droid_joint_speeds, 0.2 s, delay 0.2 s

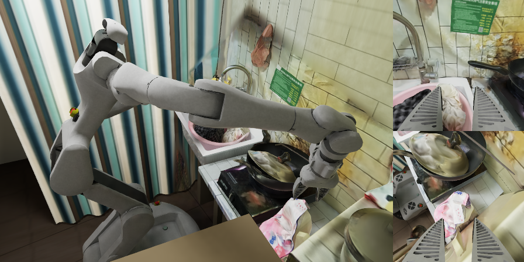R joints 86 -71 -158 -68 41 -10 71, 500 -536 305, 13 23 -97, 87 -50 0, 65. L joints 77 18 11 -145 -20 47 20, 526 135 251, 91 -13 -40, -15 -99 -1, 73. Base. Camera -94 -1000 1021, 32 76 -56, 92 -39 0

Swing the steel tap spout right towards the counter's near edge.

[0.00, 0.00, 0.00, 0.00, 0.00, 0.00, 0.00, 0.45, 0.33, 0.17, -0.88, 0.05, -0.30, -0.38, -0.67, 0.38, 0.000, 0.000, 0.00]
